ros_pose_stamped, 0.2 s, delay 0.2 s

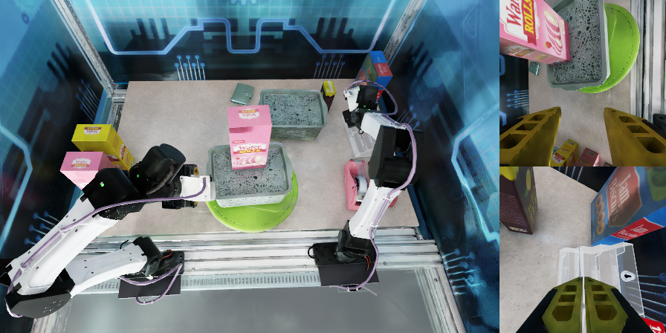R 494 -443 92, 63 -31 -71, 4 -90 43, 0. L 146 140 269, 42 -43 -80, -87 4 -49, 51. Camera -173 33 931, 48 -5 -87, -7 -100 2
right_pose: {position: {x: 0.4940, y: -0.4431, z: 0.0920}, orientation: {x: 0.919, y: 0.093, z: 0.325, w: 0.204}}
right_gripper: {position: 0.0003}
left_pose: {position: {x: 0.1458, y: 0.1403, z: 0.2688}, orientation: {x: -0.615, y: 0.722, z: -0.316, w: 0.024}}
left_gripper: {position: 0.0511}

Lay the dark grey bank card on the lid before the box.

right_pose: {position: {x: 0.4311, y: -0.3724, z: 0.1784}, orientation: {x: 0.887, y: 0.216, z: 0.364, w: 0.183}}
right_gripper: {position: 0.0000}
left_pose: {position: {x: 0.1572, y: 0.1650, z: 0.2539}, orientation: {x: -0.651, y: 0.691, z: -0.292, w: 0.119}}
left_gripper: {position: 0.0497}
